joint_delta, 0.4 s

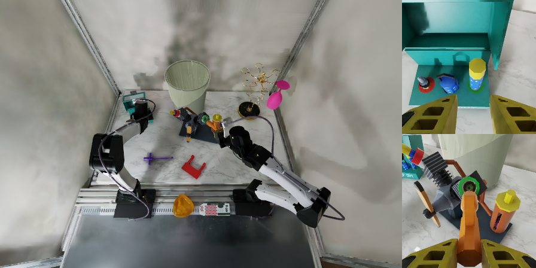R joints 45 51 47 -24 13 8, 255 -116 261, 78 42 -46, 47 -88 -2, 18. L joints -5 96 55 3 -20 -13, 463 313 135, 78 25 -57, 30 -95 -1, 27. Camera -172 -11 952, 51 -2 -86, 0 -100 2

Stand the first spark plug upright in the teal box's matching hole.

R498527529504501501482 L500500500501500500501
